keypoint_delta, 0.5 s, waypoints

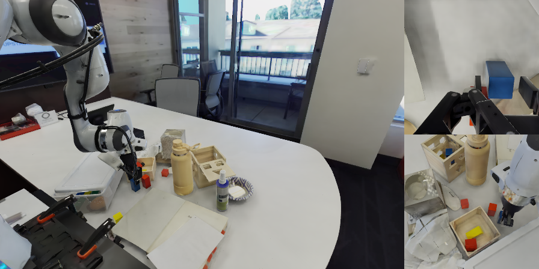R -334 599 730, 0 100 0, -78 0 62, 52. Camera 658, -1 45 89, 100 2 0

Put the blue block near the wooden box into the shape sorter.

R499498499466500528536500472
